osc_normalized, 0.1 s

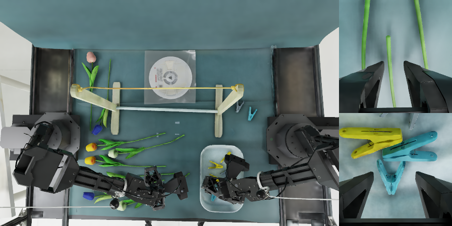R -198 -178 32, -24 9 -97, -37 -93 0, 45. L -176 62 23, -1 -1 -100, -97 -23 1, 21. Camera 7 -20 975, 10 4 -99, 1 -100 -3

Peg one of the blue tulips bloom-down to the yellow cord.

[0.000, 0.003, 0.000, 0.000, 0.000, 0.000, -0.48, 0.000, 0.001, -0.003, 0.009, 0.006, 0.001, 0.35]
